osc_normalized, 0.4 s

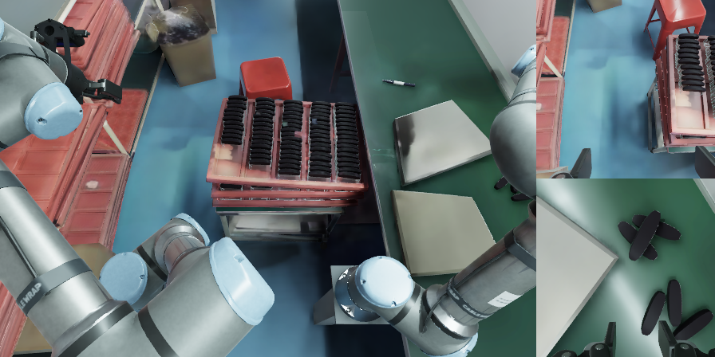R 432 -842 173, 0 0 -100, -52 -86 0, 40. L 373 363 404, 45 -1 -89, -1 -100 1, 88. Camera -130 -41 936, 48 1 -88, 1 -100 -1

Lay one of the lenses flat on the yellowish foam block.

[0.191, -0.166, -0.346, -0.001, 0.006, -0.409, 0.08, 0.000, 0.000, 0.000, 0.000, 0.000, 0.000, -1.00]
